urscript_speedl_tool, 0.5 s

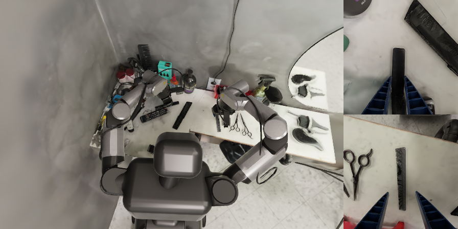R 278 1015 518, 0 100 6, -100 0 0, 51. L -16 1062 624, 28 96 9, 31 0 -95, 23. Camera 1075, 0 89 46, 100 0 0

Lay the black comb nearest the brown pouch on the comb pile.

speedl(in_tool([0.000, 0.000, 0.000, 0.00, 0.00, 0.00]), a=5) # right
rq_move(122) # right
speedl(in_tool([0.076, 0.030, -0.087, 0.12, 0.00, -0.40]), a=5) # left
rq_move(255) # left
